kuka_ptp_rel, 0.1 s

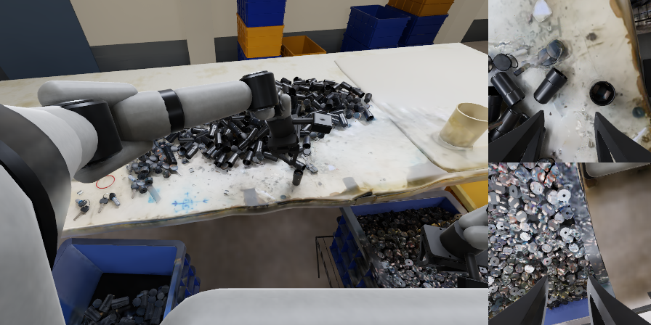R joints -71 81 -101 -104 -62 -34 -25, 280 -342 448, 1 1 -100, 25 97 1, 33. L joints -59 21 -63 -91 5 39 -59, 523 -64 543, 1 -37 -93, -98 18 -8, 44. Torso joints 520. Base. Camera 65 58 972, 71 0 -71, 0 -100 0

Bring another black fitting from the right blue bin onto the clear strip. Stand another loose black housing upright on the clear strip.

R: PTP_REL {A1 2.63, A2 0.93, A3 -0.64, A4 2.25, A5 0.00, A6 2.64, A7 2.14}
R: GRIP(33.4)
L: PTP_REL {A1 -2.03, A2 -3.56, A3 -1.42, A4 4.84, A5 -4.35, A6 -4.36, A7 -3.53}
L: GRIP(45.6)
